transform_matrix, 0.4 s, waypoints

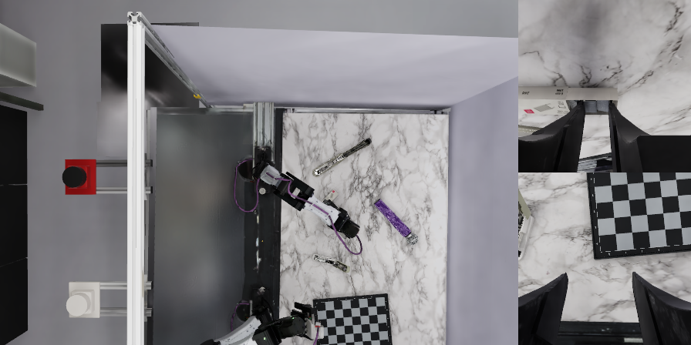R 195 -262 192, 79 1 -62, 2 -100 1, 67. L 264 150 23, 2 4 -100, -68 -73 -4, 25. Camera 52 286 1995, -3 0 -100, 100 1 -3
right matrix: 0.619 0.020 0.785 0.195 0.020 -1.000 0.009 -0.262 0.785 0.010 -0.619 0.192; gripper: 0.067
left matrix: 0.730 -0.683 0.022 0.264 -0.683 -0.729 0.038 0.150 -0.010 -0.043 -0.999 0.023; gripper: 0.025

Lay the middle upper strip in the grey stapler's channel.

right matrix: 0.621 0.024 0.784 0.195 0.016 -1.000 0.018 -0.262 0.784 0.002 -0.621 0.192; gripper: 0.068
left matrix: 0.729 -0.683 0.027 0.264 -0.684 -0.728 0.040 0.150 -0.007 -0.048 -0.999 0.043; gripper: 0.021
